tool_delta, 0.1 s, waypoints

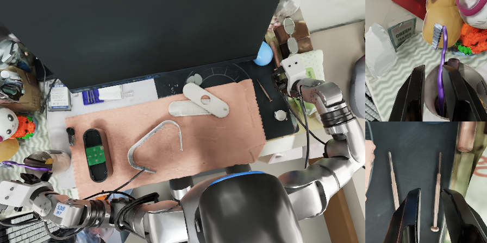R 327 699 190, -12 91 39, 92 -5 40, 20. L -438 575 -107, -83 45 32, 40 10 91, 17. Camera 743, 0 100 8, 100 0 0

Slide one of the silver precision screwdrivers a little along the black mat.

R498507506499500500499 L500500500500500500501
